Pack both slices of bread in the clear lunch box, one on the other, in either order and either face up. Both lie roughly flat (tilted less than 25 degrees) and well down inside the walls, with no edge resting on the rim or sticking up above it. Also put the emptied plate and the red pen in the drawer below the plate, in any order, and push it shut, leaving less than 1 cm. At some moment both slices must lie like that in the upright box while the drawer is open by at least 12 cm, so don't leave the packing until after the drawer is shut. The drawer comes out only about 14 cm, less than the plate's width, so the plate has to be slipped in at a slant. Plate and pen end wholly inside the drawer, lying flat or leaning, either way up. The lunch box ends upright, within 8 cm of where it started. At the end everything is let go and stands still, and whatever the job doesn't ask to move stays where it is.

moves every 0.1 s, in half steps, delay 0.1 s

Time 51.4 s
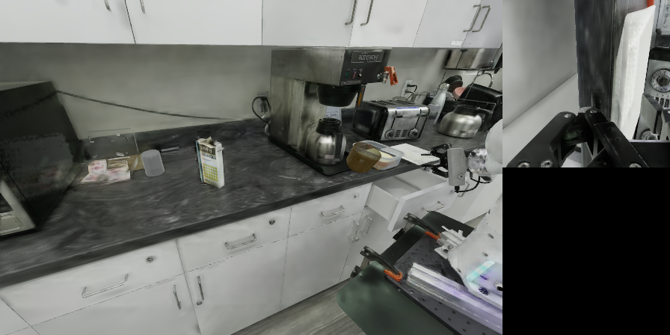C529 R687604449478541588488409539044e659469366

R497490505509498497489
R503488503508500497489
R504488501508500497460
R504486499508500497467
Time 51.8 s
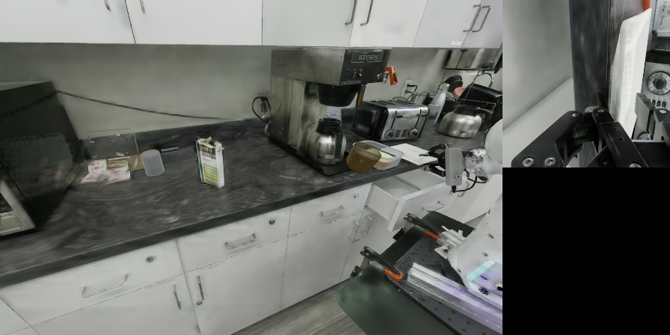C529 R686604450478540589488408538033e660469367

R504484499508500497468
R504482499508500497478
R508462487506498498488
R513444470505498496494
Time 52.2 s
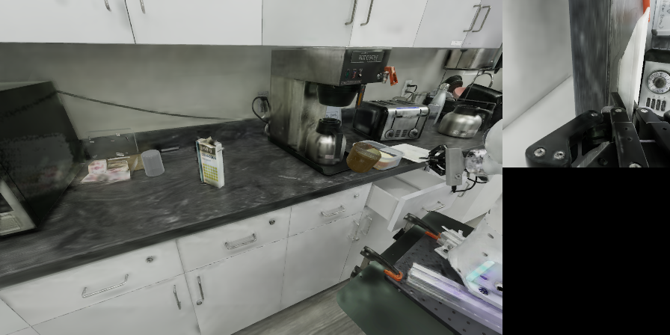C529 R687604450478540589488408538007e659469366

R521426436491500491494
R527408405479500486494
R525400393472500486494
R516396389472502486494
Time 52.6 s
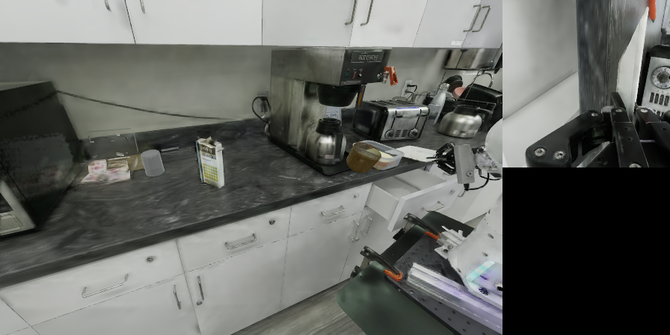C529 R691601443479549585484413546007e657464359

R505402406479500488494
R497412408479498488494
R494422413477498489494
R493434429482498491494
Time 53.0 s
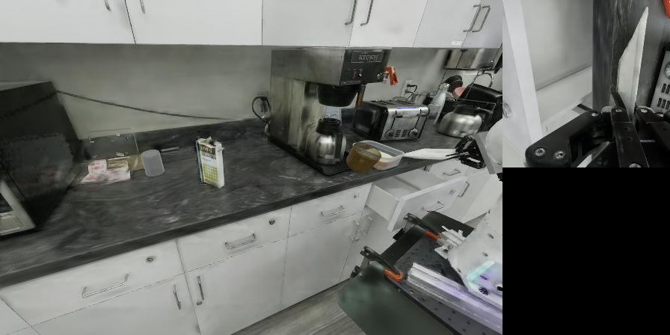C529 R695592429484564575478424561006e651456340

R492442437485496492494
R488450445485496492494
R487458449484494495494
R487464462490496495494
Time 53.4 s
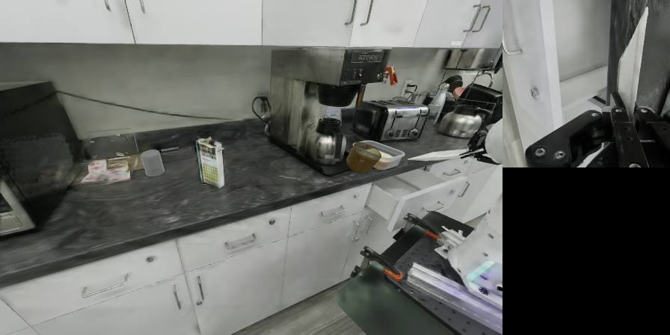C529 R697586420487574566474433570006e646454328

R489466466492496496494
R491472467492496496494
R491474467492496496494
R492474469494496496494
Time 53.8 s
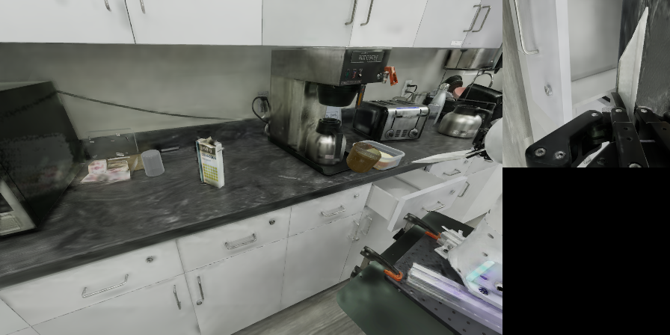C529 R697584416488578561472439574006e643454322

R492476471495496497494
R492476471495496497494
R491478473495498497494
R491480480
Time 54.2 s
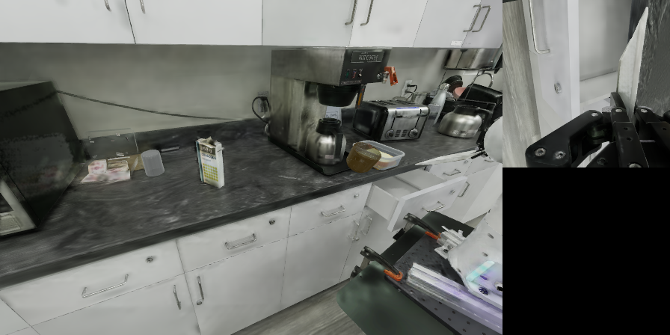C529 R698583413489582556470443577006e641454319

R489482485
R489484487
R490486489
R490486489
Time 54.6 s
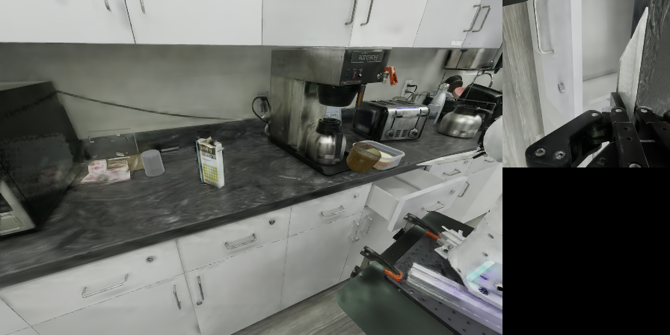C529 R697583412489583555471445578006e640454317

R491486491
R491486492
R492488494
R495492497
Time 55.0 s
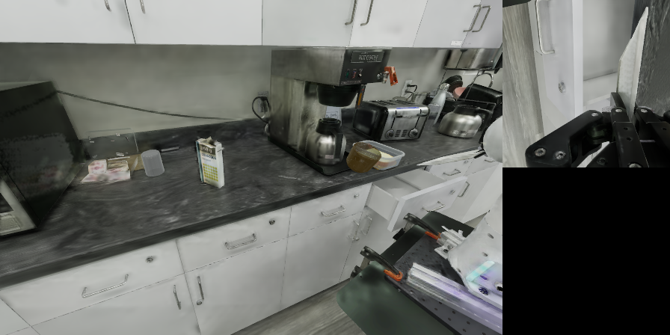C529 R697581411490583555470445578006e639454315

R496496499
hold
R497502503
R499504503
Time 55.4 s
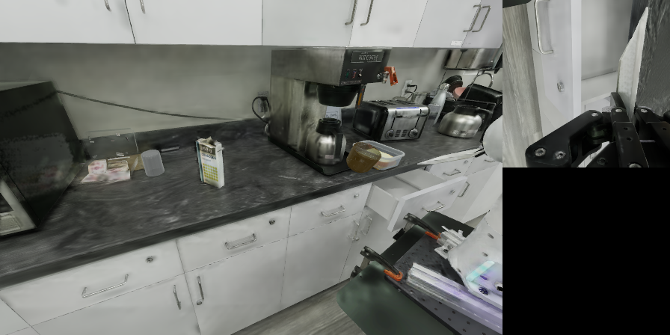C529 R696580410490582556469444577006e637454313

R501504502
R503504503
R503502503
R503502503
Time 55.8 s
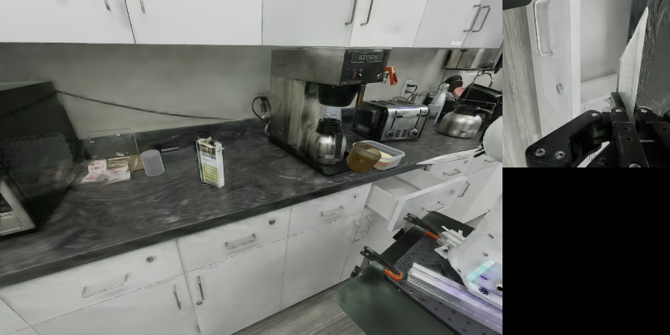C529 R696580410489582556469444577006e637454313

R505502503
R505502503
R505502503
R503502503
R503502503
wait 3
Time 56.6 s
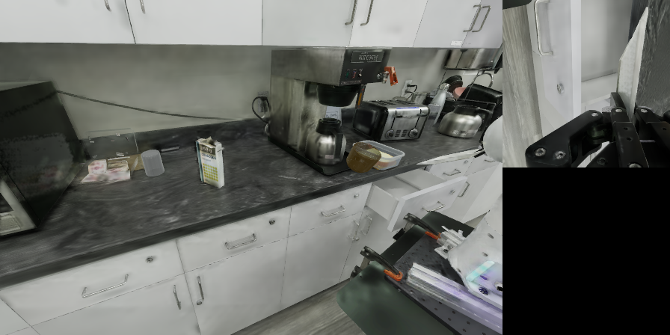C529 R696581410489583555470444577006e638454314

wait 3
R494526513495500497494
R487552523488500496494
R484578535483500493494
R492574532484498490494
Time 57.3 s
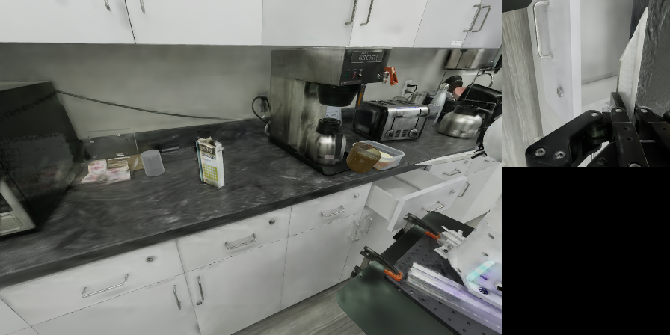C529 R695583412489583554470445578006e639454318

R495582535484498489494
R499586536485500488494
R499592540485500488494
R502578531488500489494
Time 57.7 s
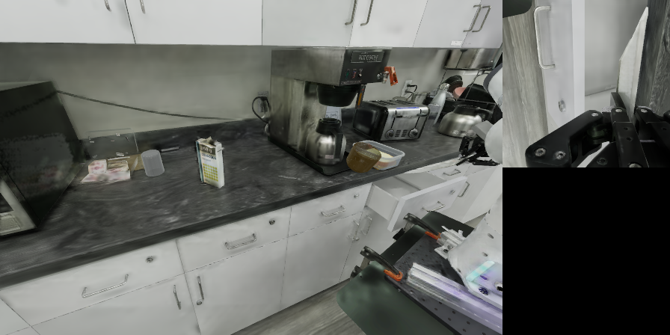C529 R691592417489586549469450581006e644454330

R501580534488500489494
R501582535488500489494
R498586539490500489494
R501572529490500489494
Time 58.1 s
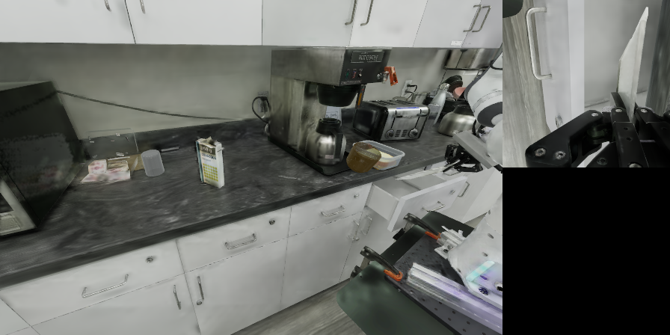C529 R689603423490588546468453583006e647457345

R498572532492500490494
R498572539492502490494
R501556529494502489494
R498554532495500491494
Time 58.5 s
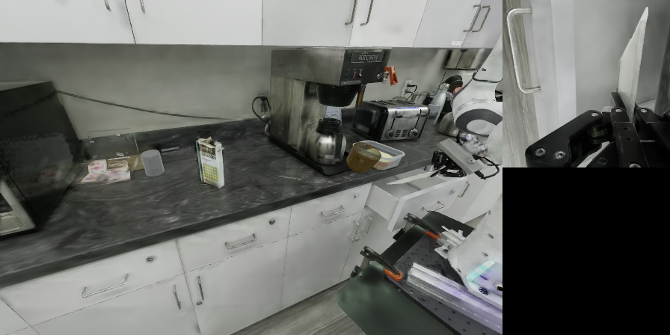C529 R686614431490589545468455583006e650463360

R495552535497500491494
R495546535499500492494
R496540531500500494494
R496536525500500494494
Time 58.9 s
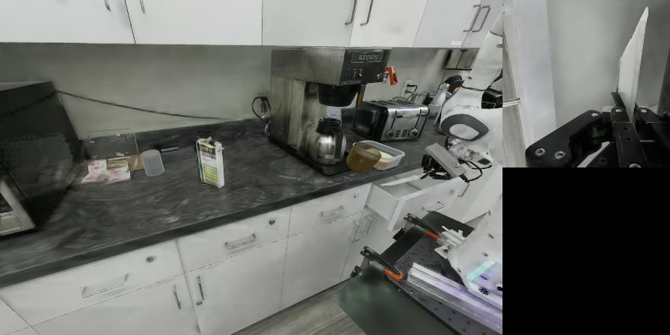C529 R683620438490589545468454583006e650468368

R497530522503500495494
R499524515
R499520509
R502514499
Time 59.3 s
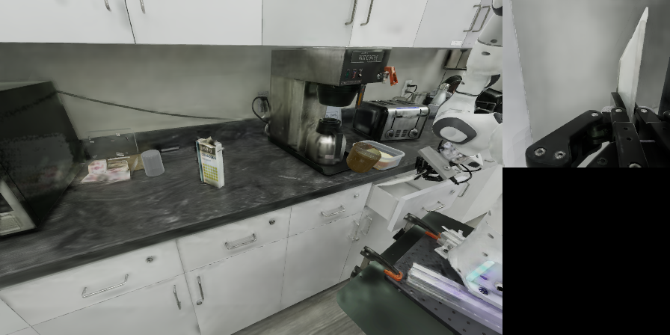C529 R682625442490588547468452582006e651471373

R503510495
R503504491499500496514
R503502489499500496512
R504500486498500494511
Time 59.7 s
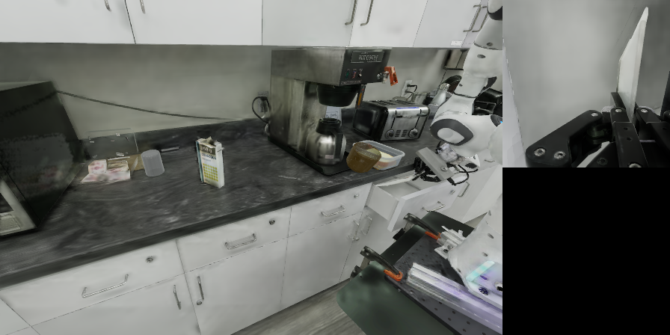C529 R682626443490587548468452582012e651473375

R501500491
R499498492
R499500490
R499500490
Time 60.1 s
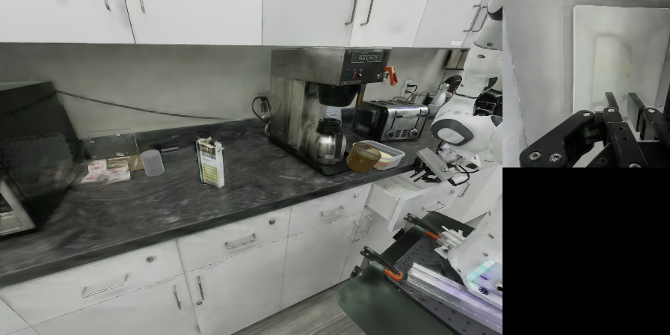C529 R682626443491587548468452582018e651473375

R499500490
R499500490
R501500489
R501500491
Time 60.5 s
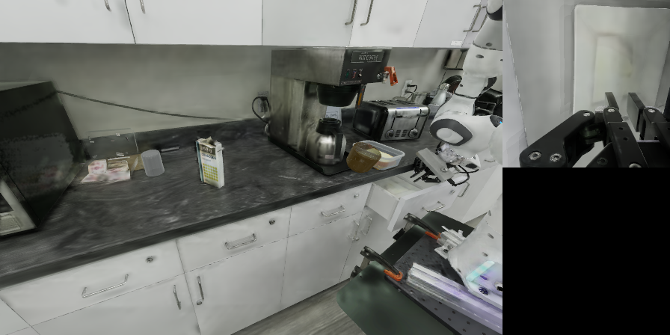C529 R682626443492587548467452582018e651473375

R502498493
R508456474499498503500
R516412454497494505500
R518370446495486504508
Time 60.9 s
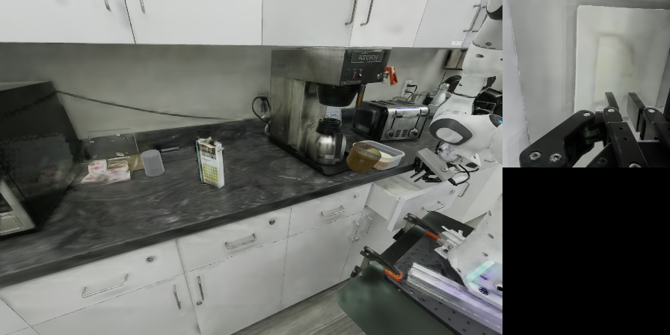C529 R682625442492588546466454582018e650471373

R515340442494482502508
R495342460494474500510
R475354477493470498505
R449382504491462499506
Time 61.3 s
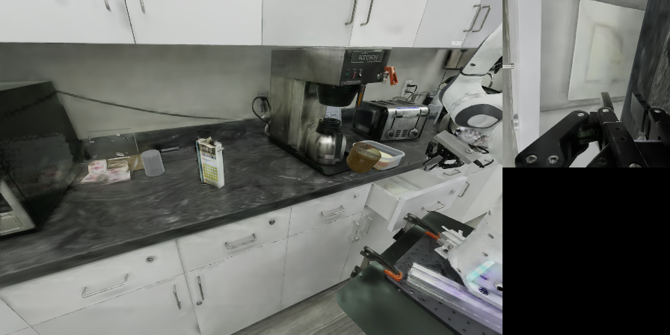C529 R686604439489590542455458578028e648461357

R435406526487458498500
R434434541487458498500
R436454549484460497500
R449468549487466498500
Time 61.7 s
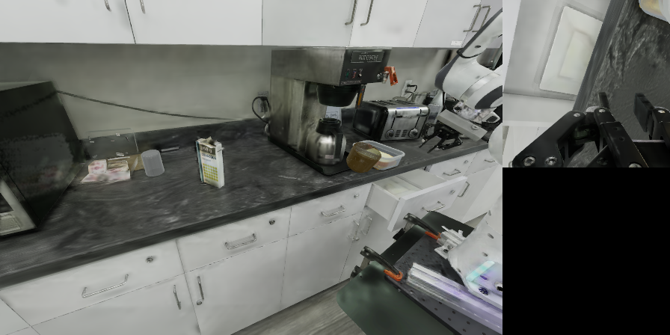C529 R678588444484592537437462568031e644456344

R451476554484466497500
R452480558484464497500
R459488554484468497500
R459498560484466495500
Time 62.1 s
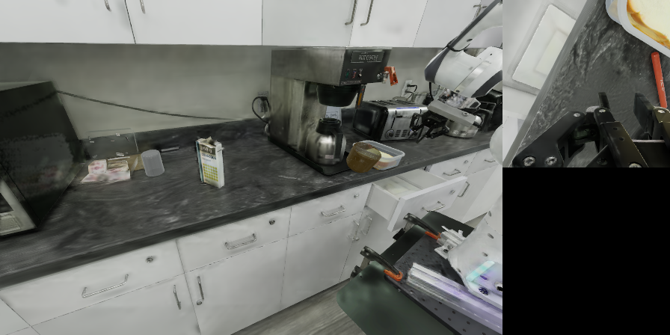C529 R670581453481593531424466555031e643456344

R456506563481462494500
R465512554481468494500
R462520557481466494500
R459526560480462492500
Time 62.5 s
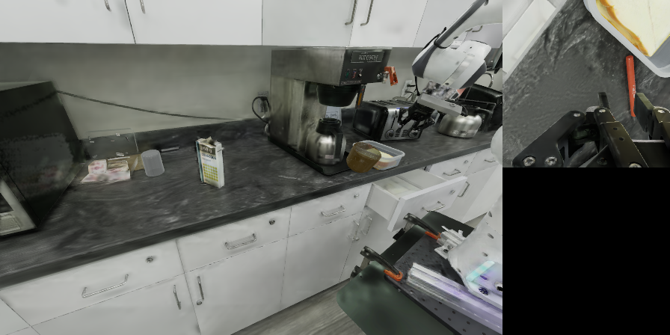C529 R662578462479595524414471541031e642458349

R471526547483470493500
R473540551485470492500
R480550547485472494500
R485550539485476494500
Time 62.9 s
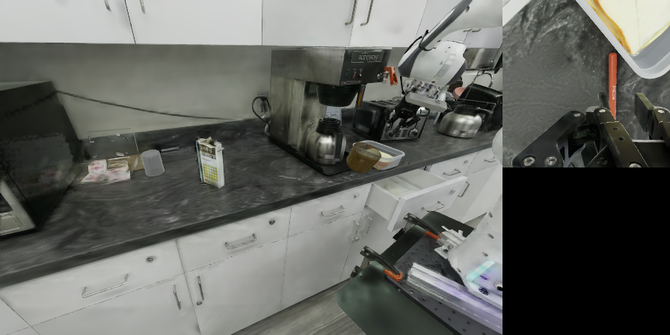C529 R655579470480596518407475528031e642460357

R492556532486482496500
R500556525487488498500
R504554518489492497500
R506548513489494497500
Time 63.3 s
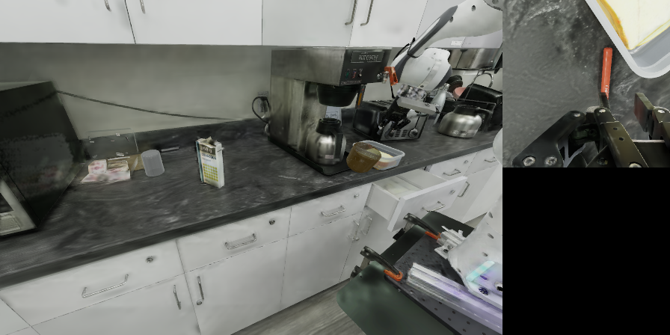C529 R651585475480597514405477522031e642464364

R508542510491494497500
R508538510491494499500
R508536510491496499500
R509536509493496498500
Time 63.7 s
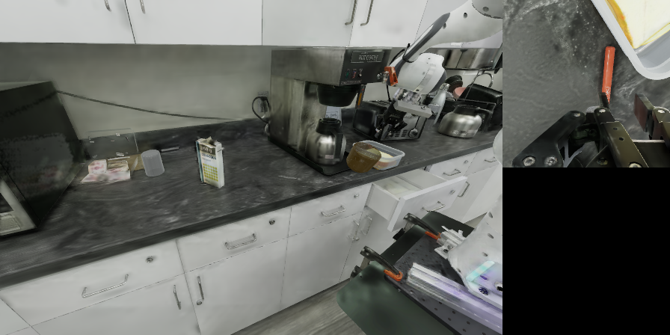C529 R651588476480597513405478520031e642466367

R507538508493496498500
R508532506493496498500
R508528506493498498500
R510522505495498497500
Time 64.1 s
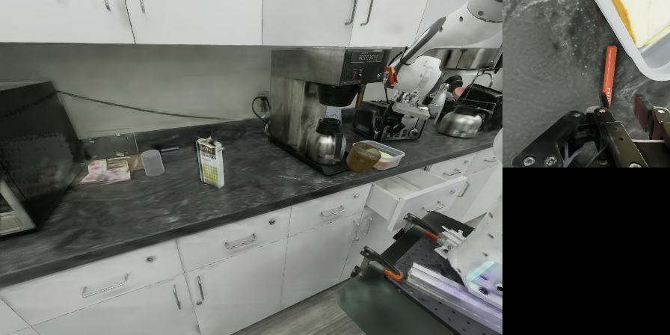C529 R650591477480597512404478519031e642467370

R511520503495498497500
R511520501495498497500
R511520501495498497500
R511518501495498497500
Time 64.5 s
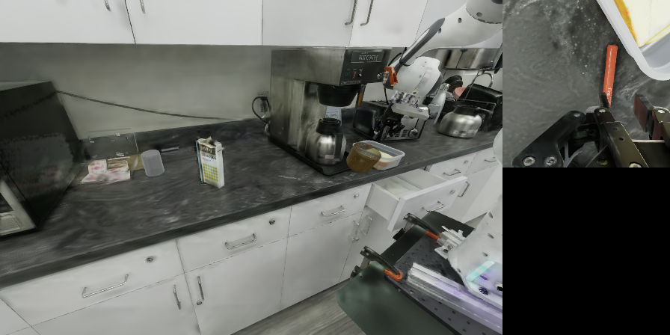C529 R650592478480597511404478519031e642468370

R509514501
R506506500
hold
R499496496
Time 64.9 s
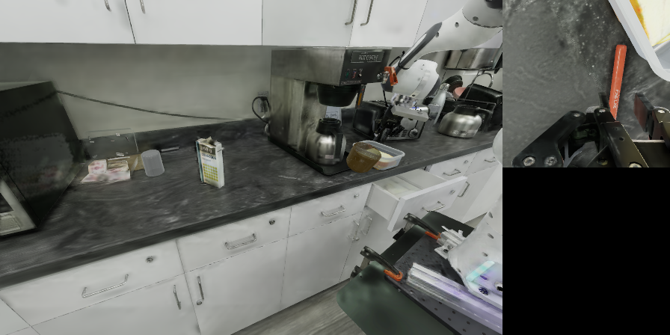C529 R652594478481598510404480518031e643469372

R496494495
R496496495
R496496495
R499496496
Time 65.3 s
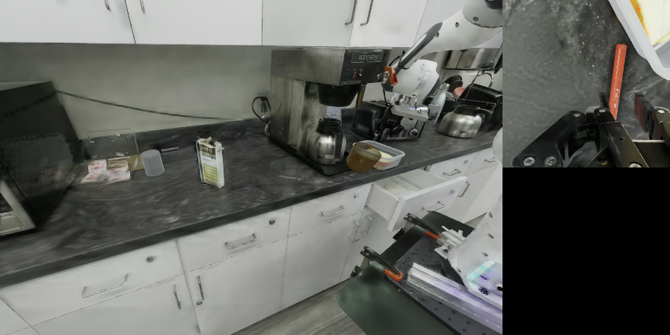C529 R652594478481598509404479519031e643469372

R499496496
R499496496
R499496496
R501496496
R501496496
R501496496
R501498496
hold
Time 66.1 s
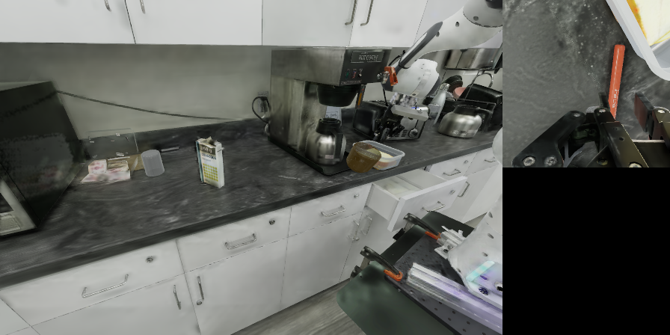C529 R652594478481598509404479519031e643469372

hold
R501502496
hold
hold
hold
